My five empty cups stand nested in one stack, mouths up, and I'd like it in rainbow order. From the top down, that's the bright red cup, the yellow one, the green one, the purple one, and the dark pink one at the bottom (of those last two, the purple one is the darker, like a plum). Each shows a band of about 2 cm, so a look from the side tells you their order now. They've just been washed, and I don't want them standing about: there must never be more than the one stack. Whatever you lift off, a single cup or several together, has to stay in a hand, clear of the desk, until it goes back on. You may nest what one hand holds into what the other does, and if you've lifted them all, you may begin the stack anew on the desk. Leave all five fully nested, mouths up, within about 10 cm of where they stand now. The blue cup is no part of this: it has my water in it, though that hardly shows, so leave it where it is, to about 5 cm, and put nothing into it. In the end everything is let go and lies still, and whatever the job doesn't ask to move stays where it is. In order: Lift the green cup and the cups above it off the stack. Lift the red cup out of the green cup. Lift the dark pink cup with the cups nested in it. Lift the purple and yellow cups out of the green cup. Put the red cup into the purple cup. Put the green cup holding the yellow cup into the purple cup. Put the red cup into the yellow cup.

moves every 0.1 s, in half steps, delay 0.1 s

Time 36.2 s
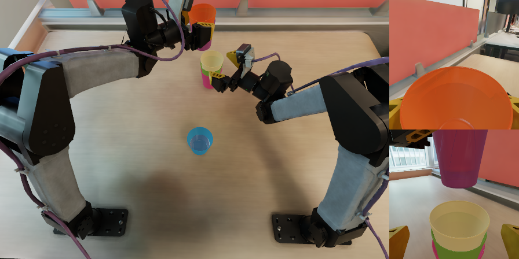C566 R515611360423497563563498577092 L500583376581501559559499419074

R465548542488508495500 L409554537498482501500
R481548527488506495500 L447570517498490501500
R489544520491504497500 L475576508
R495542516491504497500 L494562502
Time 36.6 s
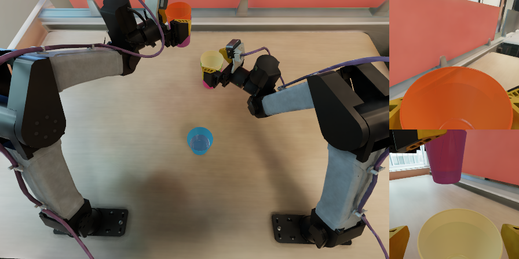C566 R512612364424498564565499576092 L487588381576502565565498424074

R494540514493504498500 L497548499
R494538514493504498500 L499530496
R493538513493502498500 L499520496
R494532508495502497500 L499522496
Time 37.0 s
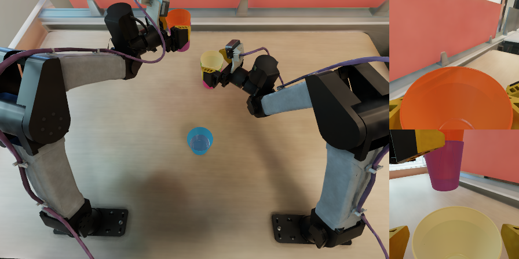C566 R512615365424500565565500576092 L488591381576502565565498424074

R495518504 L501526496
R497504503 L501526496
R499496503 L501522497
L499512498
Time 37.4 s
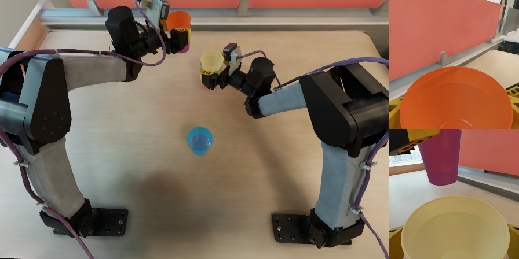C566 R511617366425502566566501575092 L487593381576502565565499424074

hold
hold
hold
hold
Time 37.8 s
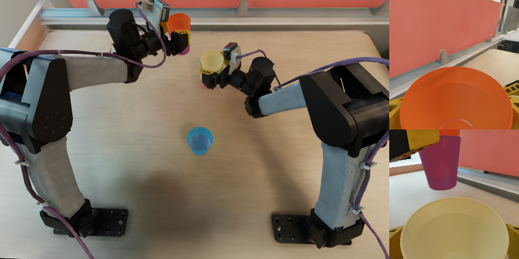C566 R511617366425502566566501575092 L487594381576502565565499424074

hold
hold
R499500498500500500477
R499500498500500500477
R502500499500500500487
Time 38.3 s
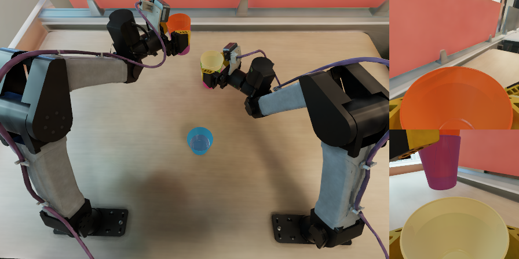C566 R511617366425502566566501575074 L487594381576502565565498424074

R499500498500500500495
R502500499500500500495
R499500498500500500495
R500500500500500500505
hold
R500498500
R500496500
R500462500
R500426500
R499376498
R500326500
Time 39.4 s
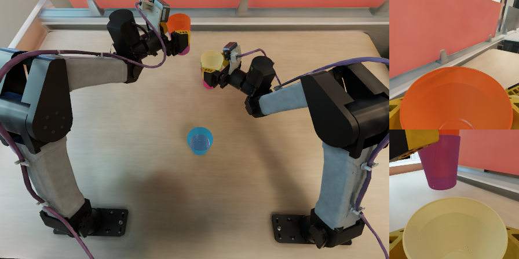C566 R511616366425504566566502575073 L487594381576502565565498424074

R510304505509502503500
R520310511509504503500
R558374524505512503500 L524498488500504500500
R588434535500518500500 L548498479500508500500
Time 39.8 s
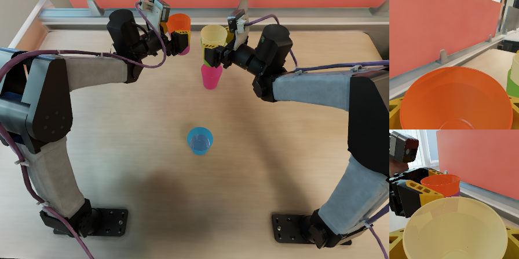C566 R511590367425500566566500575073 L487594381576502565565498424074

R626472549497526499500 L587498456500518500500
R639476551500528500500 L621498437500524500500
R621472540504524501500 L629498429500526500500
R601472527507520502500 L618496430500524500500
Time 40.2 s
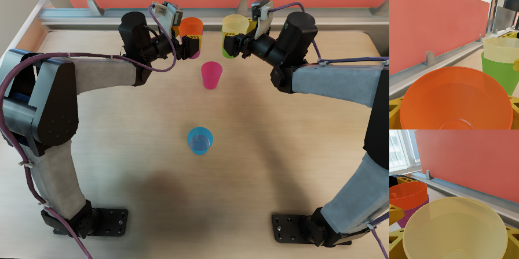C566 R532591376436504577577503564073 L503594373583502556556498417074

R559476513507512502500 L579516450500516500500
R530480503507506502500 L549534468500510500500
R514480498506502500500 L521568487
R510480497506502500500 L510596497
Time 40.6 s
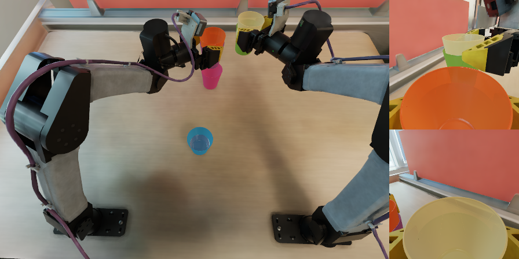C566 R538592378440504580580503560073 L514596365587502549549498413074

R510480497507502502500 L506612500
R510480497507502502500 L504610501
R510480497507502502500 L504572501
R510480497506502500500 L504538501509500495500
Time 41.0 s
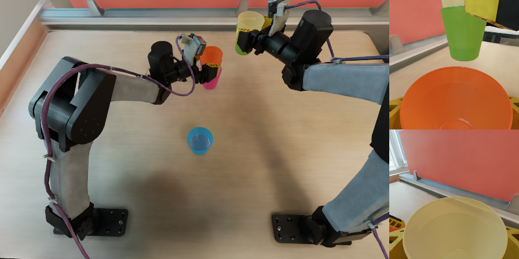C566 R538591378440504580580503560073 L514615365587506549549496413074

R510480497506502500500 L506512500511500495500
R508482498506502500500 L504504499509500495500
R508480498506500500500 L504506499
R503482497 L504510499
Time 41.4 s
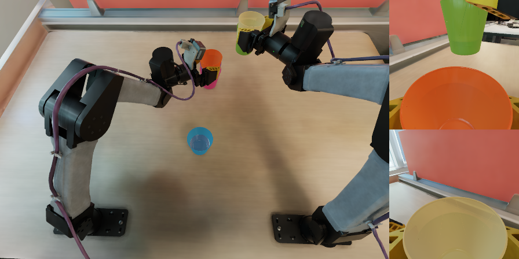C566 R539591378440504580580502560073 L514614365587502549549498413074

R501482497 L504514499
R499484496 L504516499
R497486497 L504516499
R497488497 L504512499
